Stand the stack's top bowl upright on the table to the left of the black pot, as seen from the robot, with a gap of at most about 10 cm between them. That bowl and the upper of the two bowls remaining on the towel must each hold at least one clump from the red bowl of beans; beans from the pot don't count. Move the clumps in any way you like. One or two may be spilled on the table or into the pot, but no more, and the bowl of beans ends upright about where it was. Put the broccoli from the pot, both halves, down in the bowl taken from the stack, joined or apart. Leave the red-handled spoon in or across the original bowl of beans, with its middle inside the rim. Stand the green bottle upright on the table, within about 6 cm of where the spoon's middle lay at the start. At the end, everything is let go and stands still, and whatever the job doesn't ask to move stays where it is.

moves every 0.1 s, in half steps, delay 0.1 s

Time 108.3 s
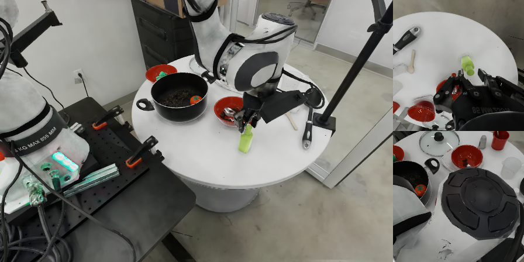C549 R538628361498600502414500449048e474477321

R509508495
R509508495494500497460
R508508497496502497460
R506506499498502500460
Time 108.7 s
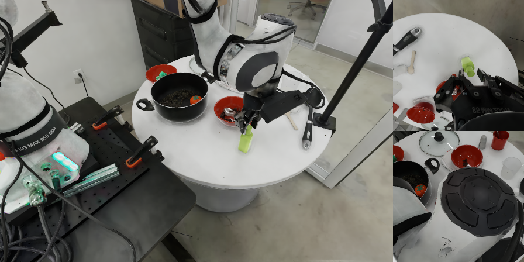C549 R539629360499600501414500449045e474477322

R502504498500500500464
R502500498500500500474
R500500498500500500480
R498500498500500500480
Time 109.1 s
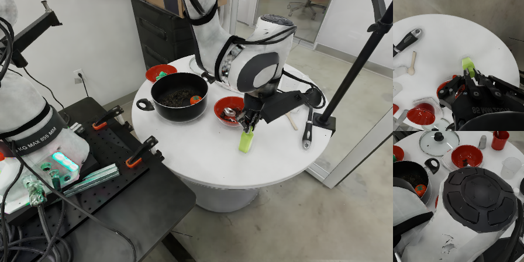C549 R540630360500600500414500449019e475478322

R498500498500500500480
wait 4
R498452500
R498404500
R496406499
R488420496
R477448493497498506490
R471472494499498508490
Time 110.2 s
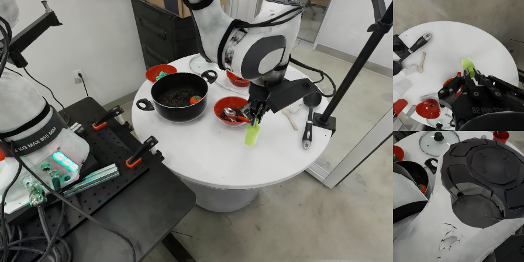C549 R543621361503600501413503450019e472473321

R470482496499498508490
R474484496501498508490
R480482497499498506490
R488484496
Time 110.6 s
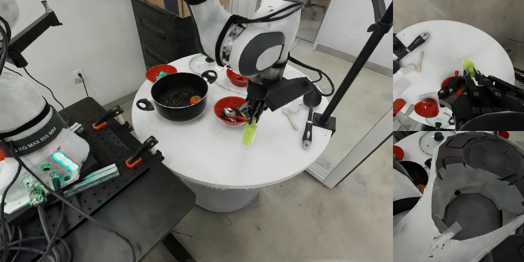C549 R541619360501600500414501450019e470471321

R494488497
R498496500
hold
R502504500
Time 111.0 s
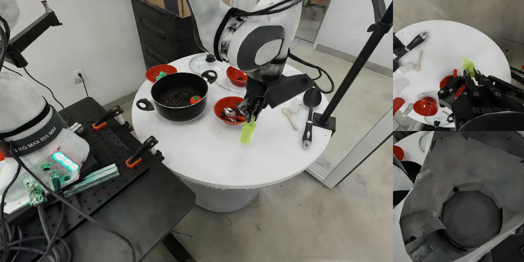C549 R539617360500600500414499449019e468469321

R502504500
R504504501
R504504501
R504504501
R504504501
R504504501
R504504503
R476494511
R451486521
R427476530
R410480534
R404486535
